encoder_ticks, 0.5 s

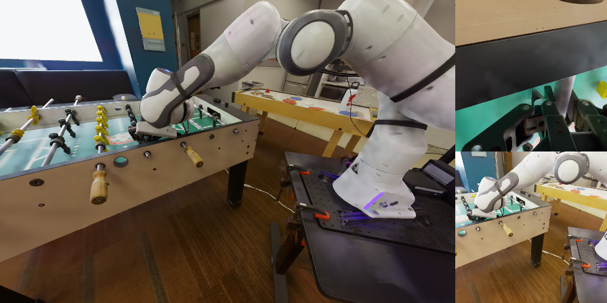R joints -1 62 -4 -69 17 160 31, 868 -63 67, 50 2 -87, 65 65 39, 17. Camera 415 423 415, 11 -83 -55, -98 -17 5
2033,2750,2003,1257,2239,3871,2404,17

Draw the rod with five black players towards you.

2103,2695,1943,1169,2212,3856,2458,0
